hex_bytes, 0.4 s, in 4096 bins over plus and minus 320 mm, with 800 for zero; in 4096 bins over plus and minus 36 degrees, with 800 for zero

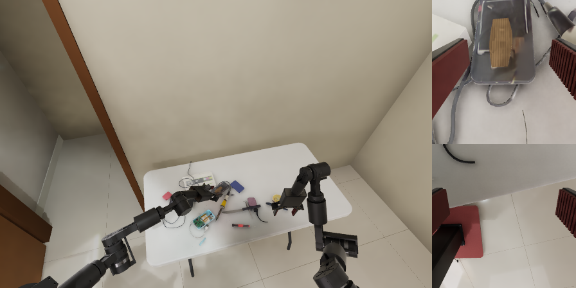R 358 1053 527, -1 100 3, 100 1 1, 86. L 16 1170 733, 55 67 50, 67 0 -74, 68. Camera 1200, 1 72 70, 100 -1 0

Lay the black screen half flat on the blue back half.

8008008008008008000007F47DE80D8008008002F6
